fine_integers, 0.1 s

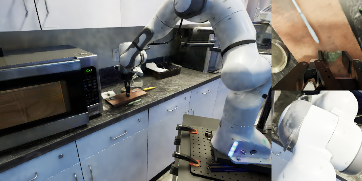R 568 -306 29, -1 0 -100, -42 91 0, 40. Camera 232 610 496, 26 -87 -41, -96 -28 -1
56757,-30630,2948,6730,-30609,29,3998

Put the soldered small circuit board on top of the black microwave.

56749,-30581,3186,6719,-30628,20,36
